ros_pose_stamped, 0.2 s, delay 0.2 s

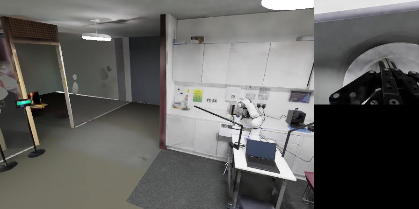R 274 229 -171, 12 -3 -99, 13 99 -2, 0. Camera -2589 581 1160, 88 36 -30, 37 -93 0
pose: {position: {x: 0.2739, y: 0.2295, z: -0.1707}, orientation: {x: 0.066, y: 0.996, z: -0.014, w: 0.059}}
gripper: {position: 0.0000}

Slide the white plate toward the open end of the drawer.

pose: {position: {x: 0.2636, y: 0.2305, z: -0.1648}, orientation: {x: 0.064, y: 0.996, z: -0.009, w: 0.054}}
